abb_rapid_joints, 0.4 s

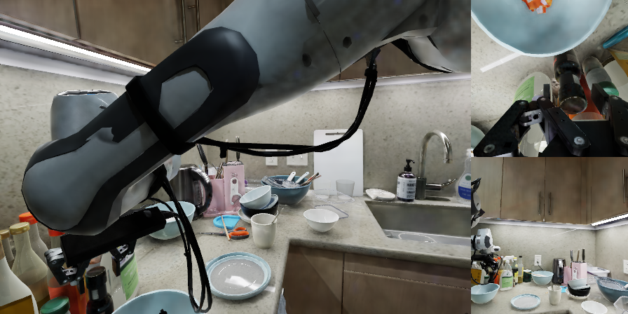R joints 49 40 -16 -82 3 136 28, 647 451 301, 28 3 -96, -17 99 -2, 56. Camera 172 470 585, 79 -59 -16, -60 -80 -4
MoveAbsJ [49.1,40.3,-16.1,-81.7,2.6,135.9,27.7], vmax, fine, tool0;
g_MoveTo 55.9;

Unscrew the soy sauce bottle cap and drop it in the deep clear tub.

MoveAbsJ [48.6,42.0,-15.9,-80.2,2.8,137.9,27.7], vmax, fine, tool0;
g_MoveTo 55.1;
